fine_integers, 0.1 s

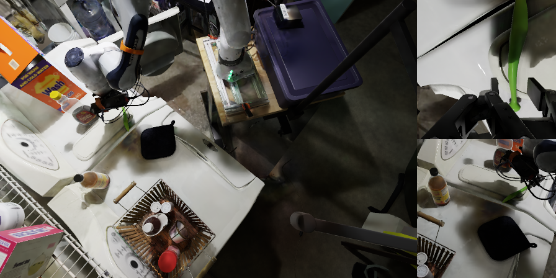R 584 132 71, -1 2 -100, 100 8 -1, 36. Camera 289 637 930, -7 -26 -96, -96 26 0
58392,13184,7118,-21207,-22895,-42,3623

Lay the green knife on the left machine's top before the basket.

59714,14039,4915,-21395,-23055,-149,4584
